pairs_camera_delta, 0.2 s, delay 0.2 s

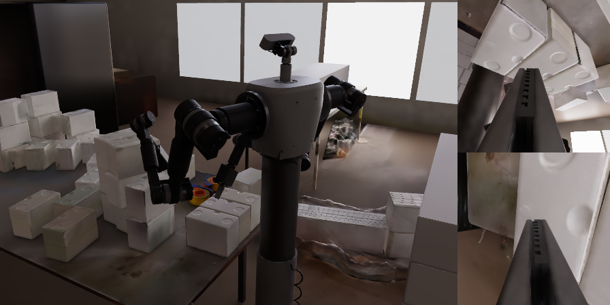R -51 198 1842, -42 90 -9, 30 23 92, 0. L -247 101 1834, 55 76 34, -18 -29 94, 0. Camera 1064, 0 -94 -34

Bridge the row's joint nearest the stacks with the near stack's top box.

R: position x=-91 y=-46 z=+69 rotation rx=+2.4 ry=-2.7 rz=+4.1 | L: position x=-111 y=-3 z=-72 rotation rx=+3.5 ry=-13.3 rz=-13.1
